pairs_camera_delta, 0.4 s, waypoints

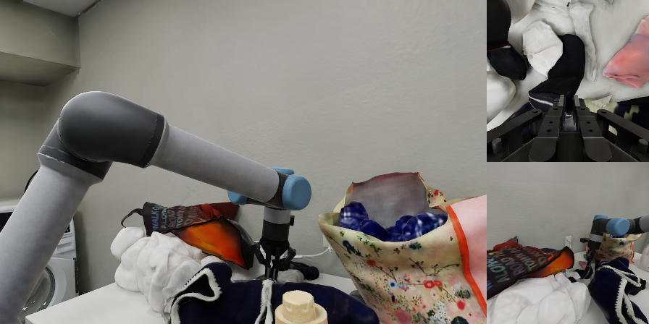R 81 318 852, -8 99 9, 97 10 -23, 9. Camera 444, -6 -100 -1

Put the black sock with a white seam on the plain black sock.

position x=+0 y=-2 z=+0 rotation rx=+0.1 ry=+0.0 rz=-0.2 grip=-9
